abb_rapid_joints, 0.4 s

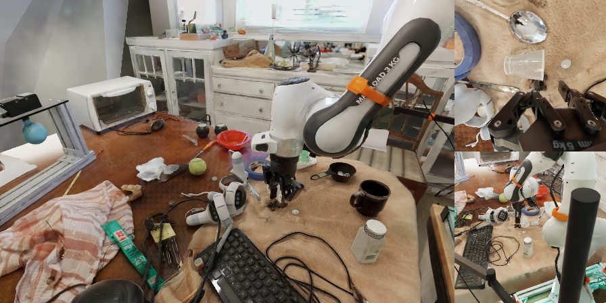R joints -21 22 22 -131 -14 150 -52, 522 29 36, -2 1 -100, -90 44 2, 43. Camera 380 533 506, 46 -72 -52, -85 -53 -1
MoveAbsJ [-21.0,21.9,22.1,-131.5,-14.2,150.2,-52.2], vmax, fine, tool0;
g_MoveTo 42.6;

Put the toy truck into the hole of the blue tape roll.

MoveAbsJ [-18.9,25.7,19.7,-130.2,-17.4,153.8,-50.3], vmax, fine, tool0;
g_MoveTo 42.3;
